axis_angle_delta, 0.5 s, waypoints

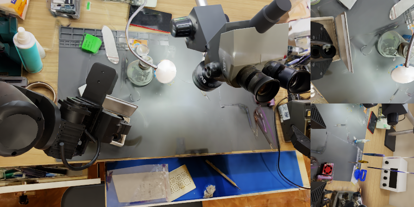R 262 -341 177, 78 22 -59, 26 -97 -1, 100. L 290 126 60, 18 -38 -91, -48 -84 25, 29. Camera 155 207 719, 26 -27 -93, -7 -96 26

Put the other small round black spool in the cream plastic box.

right position: 0.0 0.0 0.0; gripper: 10.0
left position: 0.2 -0.3 -2.4; rotation: -0.60 0.80 -0.02 0.2; gripper: 2.3
